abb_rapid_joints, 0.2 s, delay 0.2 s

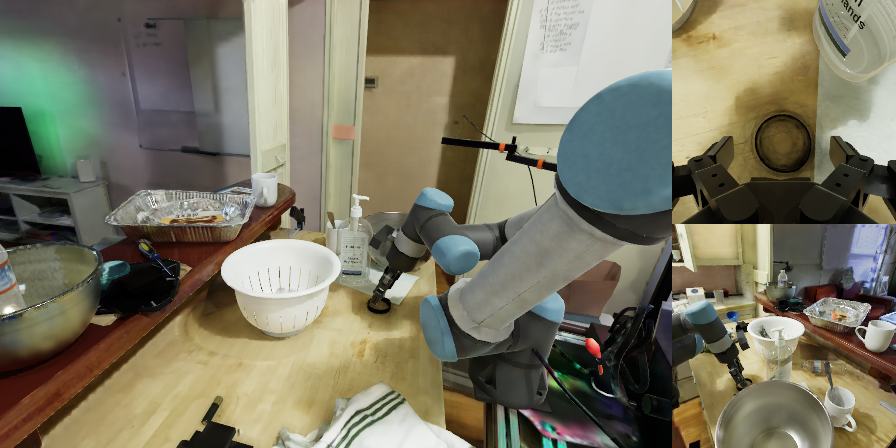R joints -243 -121 159 -142 -75 -47, 286 -131 47, 33 -9 -94, -26 -97 0, 85. Camera 247 613 529, 20 -91 -37, -97 -23 4
MoveAbsJ [-243.4,-120.7,159.0,-142.2,-75.2,-46.7], vmax, fine, tool0;
g_MoveTo 84.8;

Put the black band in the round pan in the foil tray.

MoveAbsJ [-243.5,-119.8,159.6,-143.5,-75.2,-46.7], vmax, fine, tool0;
g_MoveTo 84.9;
